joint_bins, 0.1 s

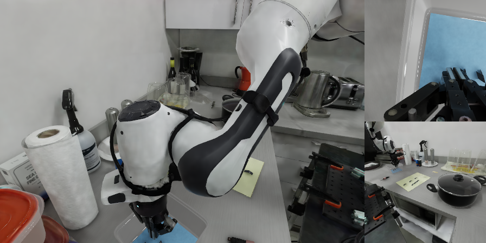R joints 25 52 23 -93 -28 138 -37, 475 486 40, 0 0 -100, -99 -16 0, 6. Camera 259 645 495, 56 -69 -47, -77 -63 1

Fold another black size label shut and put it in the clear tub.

128 128 128 128 128 128 128 0
